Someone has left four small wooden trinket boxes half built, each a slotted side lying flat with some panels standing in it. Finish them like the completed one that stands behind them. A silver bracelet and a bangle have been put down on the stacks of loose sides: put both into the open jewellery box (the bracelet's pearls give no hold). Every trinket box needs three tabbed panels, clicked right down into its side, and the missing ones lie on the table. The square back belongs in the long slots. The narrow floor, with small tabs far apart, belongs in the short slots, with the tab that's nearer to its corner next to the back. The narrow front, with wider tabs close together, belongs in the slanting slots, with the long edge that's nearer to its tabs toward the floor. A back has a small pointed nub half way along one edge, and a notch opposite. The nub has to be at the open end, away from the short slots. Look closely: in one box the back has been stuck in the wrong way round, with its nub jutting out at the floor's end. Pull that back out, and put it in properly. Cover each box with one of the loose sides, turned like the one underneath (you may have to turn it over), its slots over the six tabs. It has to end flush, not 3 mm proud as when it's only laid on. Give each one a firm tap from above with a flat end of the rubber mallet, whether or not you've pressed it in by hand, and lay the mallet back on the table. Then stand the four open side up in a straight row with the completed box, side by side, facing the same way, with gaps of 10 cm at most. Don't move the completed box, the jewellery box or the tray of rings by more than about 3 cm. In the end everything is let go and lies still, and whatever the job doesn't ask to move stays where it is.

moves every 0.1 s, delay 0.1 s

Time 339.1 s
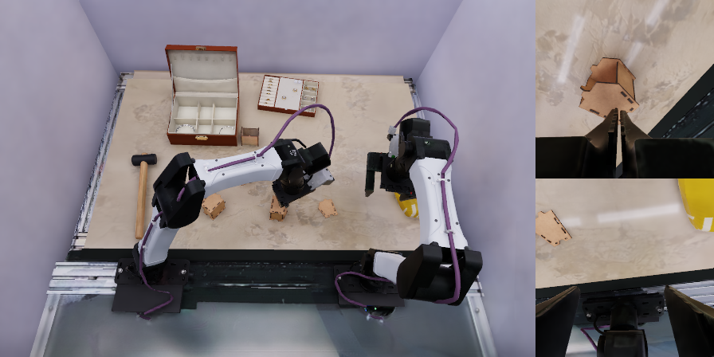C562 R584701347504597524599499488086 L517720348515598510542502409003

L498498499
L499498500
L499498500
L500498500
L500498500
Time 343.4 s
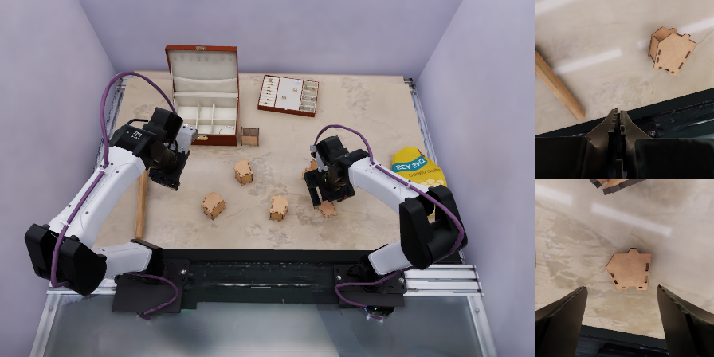C562 R550729354492597521595501531071 L442700353507596528595503468003

R503504503 L489508499495498501500
R503504502 L493508498495499501500
R502502502 L496508498495500500500
R502501501 L498508498495500500500
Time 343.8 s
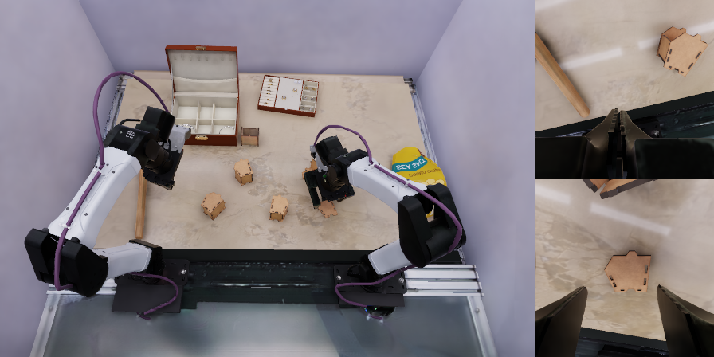C562 R551730354493598521595500531071 L439700353505596528596503471003

L498508498496500500500
L498508499496500500500
L498508499496500500500
L498508499496500500500
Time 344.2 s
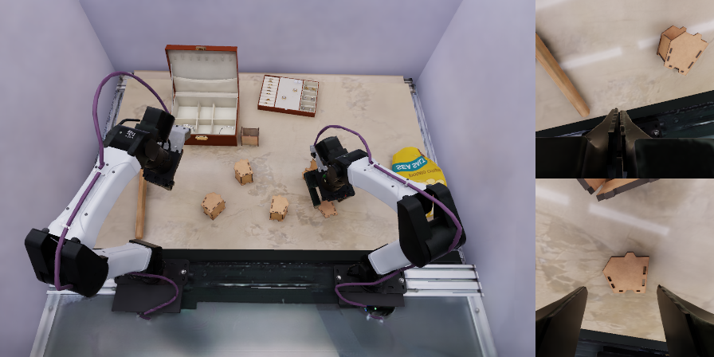C562 R551730354494597522595499531071 L439700353506596528596503471003

L499507499496500500500
L500506499
L501503500
hold
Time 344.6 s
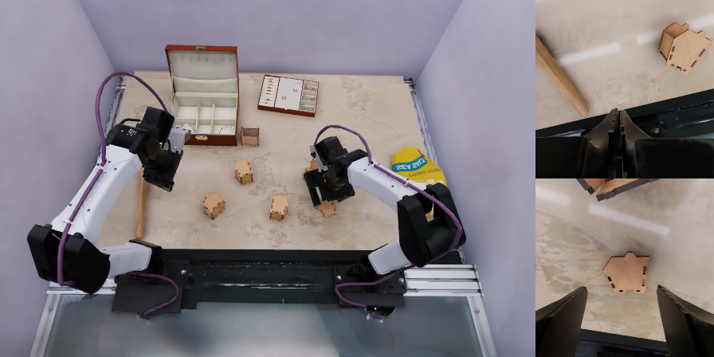C562 R551730354494597522595499531071 L439702352506597525596502471003

hold
hold
R500505501501500501500
R500510503502501501500
R499511503
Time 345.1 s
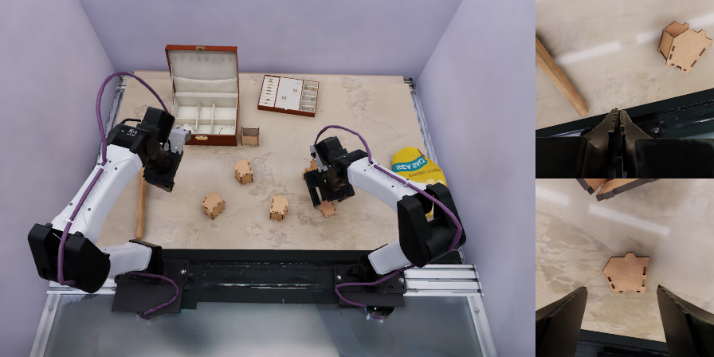C562 R551730354494597522595499531071 L439702352506597524596502471003

R499510504
R499508505
R499507504
R500507503
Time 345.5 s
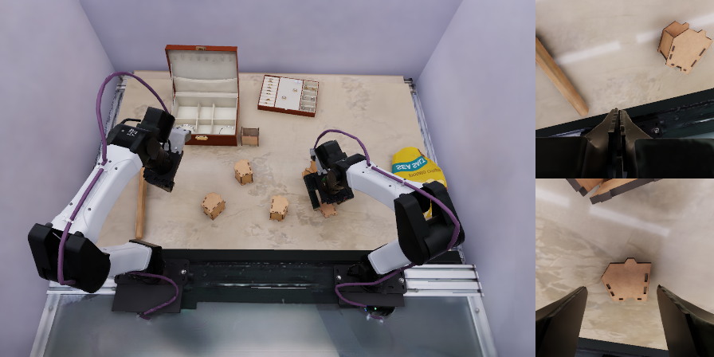C562 R551734354494597522595499530071 L439702352506597524596502471003

R500508502
R500508501
R501508500500500500500
R500505502
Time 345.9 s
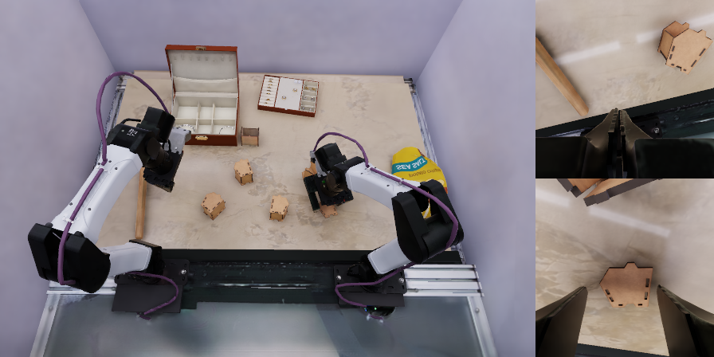C562 R551736354494597522595499530071 L439702352506597524596502471003

R500502503
R500501503
R500501503
R500501503
R500501503
R500501503
R500501503
R500501503500500500460
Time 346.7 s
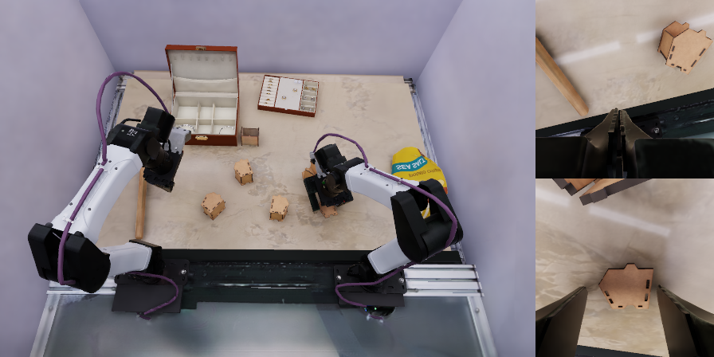C562 R551737353494597522595499530071 L439702352506597524596502471003

R500501503500500500460
R499501502500500501460
R499501502500500501460
R499501502500500501460
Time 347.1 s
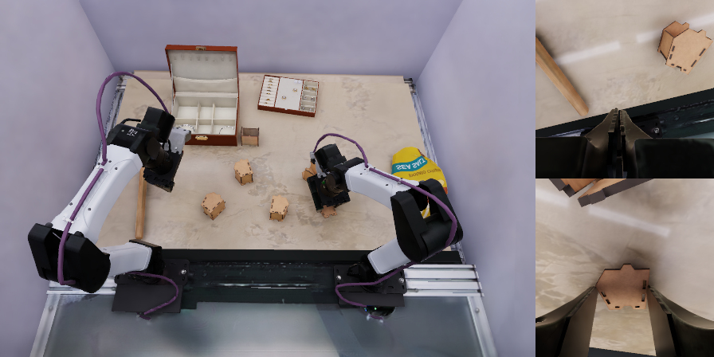C562 R551737354494597522595499530050 L439702352506597524596502471003

R499501502500500501460
R499501502
R499501502
R499501502
R499501502
R499501502
R499501502
R499501502
R499501502
R502493496497500499490
R505485490495500498490
R506470487493500497490
R506455488494500498490
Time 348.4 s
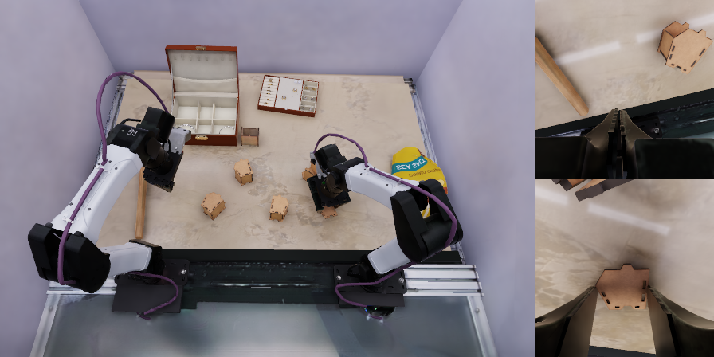C562 R552736352496598519595498530050 L439702352506597524596502471003

R501434498497497500490
R498421504500494501490
R486431530501485502490
R476447551502477502490
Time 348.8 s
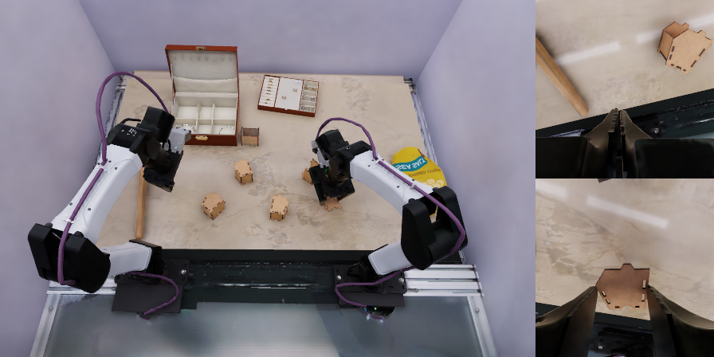C562 R551720355496598519595498531050 L439702352506597524596502471003

R470471563500473501490
R470489565498473500490
R476500552499478501490
R482503542501484502490
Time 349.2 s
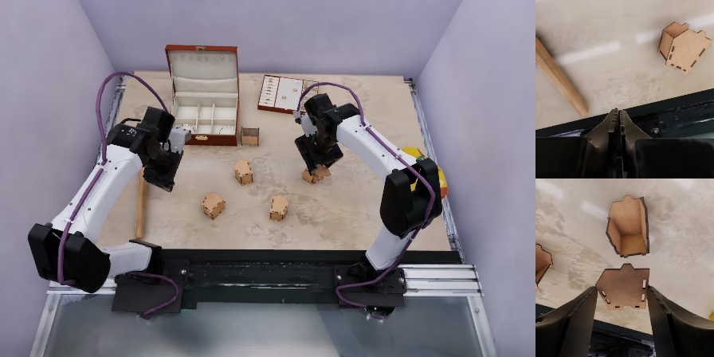C562 R542712376491598520587498549050 L439702352506597524596502471003

R490506523501490502490
R493508514502494502490
R496506506502496503490
R497504502501497502490
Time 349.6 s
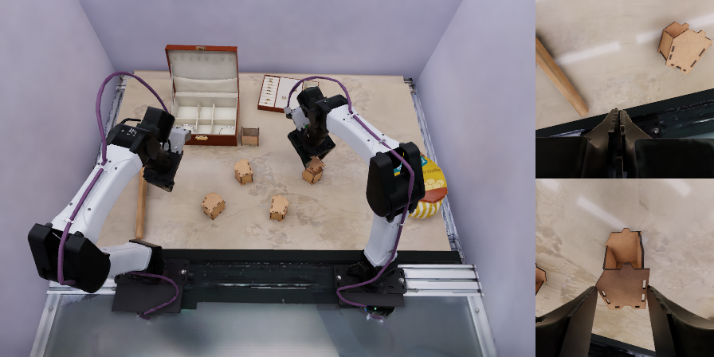C562 R540716383491598518583498556050 L439702352506597524596502471003

R499503499500497502490
R499500499500497502490
R498499500500497502490
R498498500500497502490
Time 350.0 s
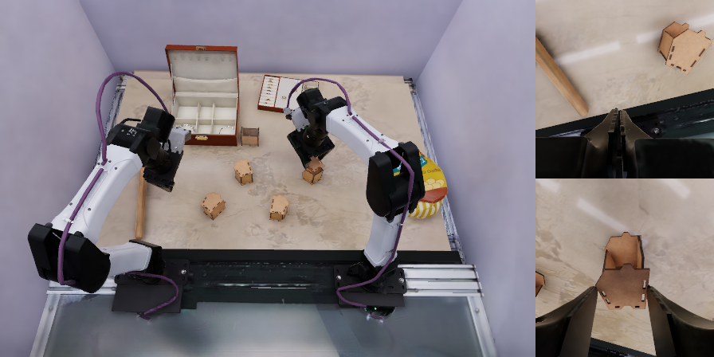C562 R539717383490598519583498556050 L439702352506597524596502471003

R498498500500497502490
R498498500500497502490
R499498500500497502490
R499498500
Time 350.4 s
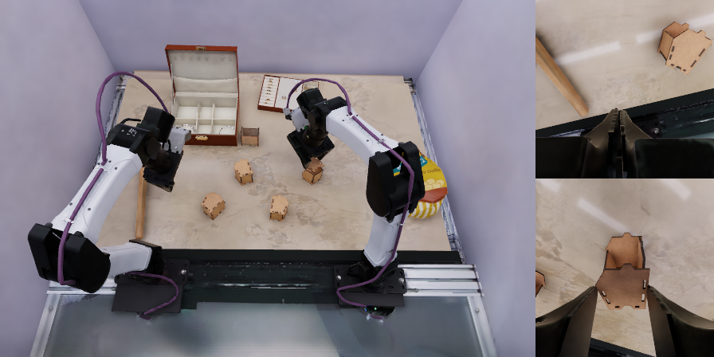C562 R539717383489598518582498557050 L439702352506597524596502471003

R500498500
R500498500
R500498500
hold
